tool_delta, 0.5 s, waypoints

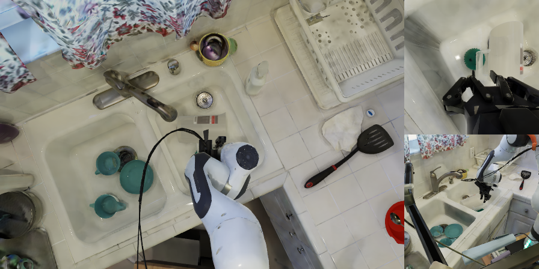R 55 1088 44, -20 98 6, 1 -6 100, 49. Camera 1027, 0 99 11, 100 0 0

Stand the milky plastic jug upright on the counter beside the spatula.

R504500578499500501501
